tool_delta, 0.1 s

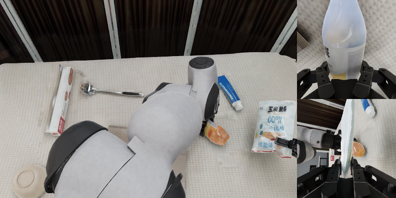R 417 728 272, -80 35 49, 38 92 -3, 16. L 219 850 383, 22 96 -17, 63 0 78, 55. Camera 878, 0 86 51, 100 0 0

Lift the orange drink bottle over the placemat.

R500500500500500500499 L488498455500500500479
